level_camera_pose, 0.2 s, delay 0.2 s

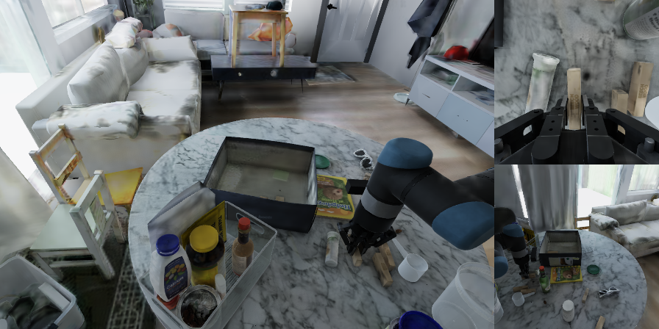R 293 536 361, 0 100 -1, 100 -1 -5, 15. Camera 585, 3 62 78, 100 -4 0
R573634340500600499600499495015

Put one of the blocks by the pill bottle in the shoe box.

R565611354500600500600500492000
